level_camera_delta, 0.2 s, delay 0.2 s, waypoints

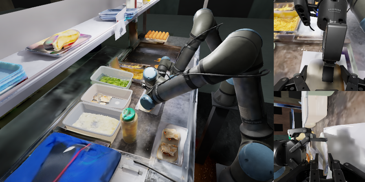R 121 694 920, -37 34 -86, 10 94 33, 27. L 116 698 929, 17 79 59, 96 1 -28, 80. Camera 740, 0 60 80, 100 0 0

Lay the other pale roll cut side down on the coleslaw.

R500499499500500500490 L498493494500500500507
